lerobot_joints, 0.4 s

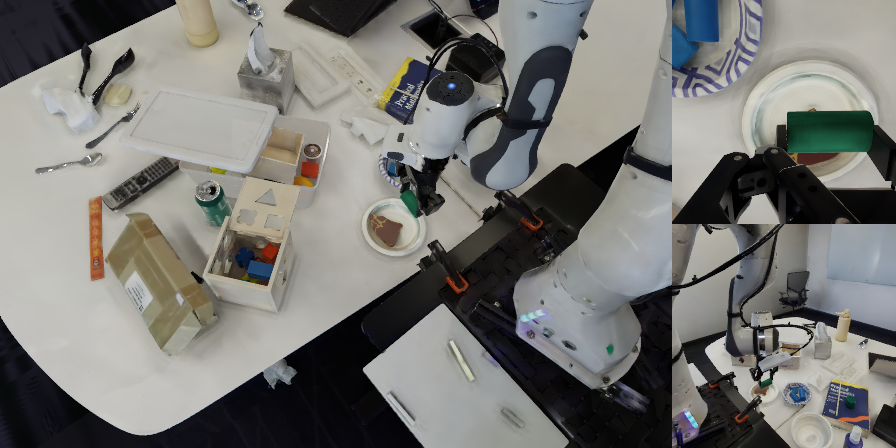R joints -9 27 -3 -154 -65 182 -27, 339 12 109, 0 0 -100, -98 18 0, 60. Camera 60 470 978, 35 -30 -89, -63 -78 1
{"j1.pos": -8.7, "j2.pos": 27.3, "j3.pos": -3.3, "j4.pos": -153.9, "j5.pos": -65.2, "j6.pos": 182.3, "j7.pos": -27.1, "grip.pos": 68}

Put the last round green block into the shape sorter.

{"j1.pos": -23.5, "j2.pos": 19.5, "j3.pos": 19.4, "j4.pos": -157.3, "j5.pos": -51.5, "j6.pos": 172.7, "j7.pos": -39.5, "grip.pos": 23}
